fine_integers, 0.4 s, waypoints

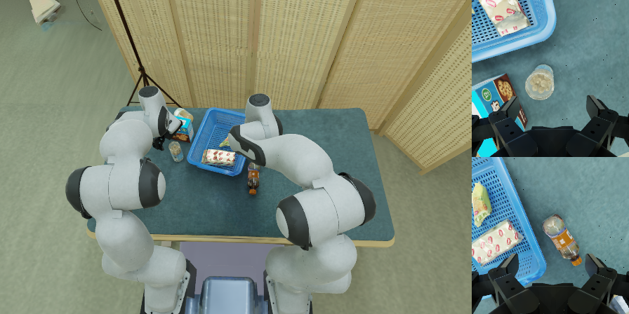R 494 -90 223, 0 0 -100, -58 -82 0, 85. L 542 296 189, -1 0 -100, -88 48 1, 85. Camera -120 -33 1264, 48 2 -88, 4 -100 0
49379,-8950,22270,-29942,9509,-4,8499,54170,29583,18933,16004,-26906,-47,8496

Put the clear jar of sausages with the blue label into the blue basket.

42860,-12836,24717,-29893,9479,-87,8500,55739,28357,15427,15951,-26945,-2,8496
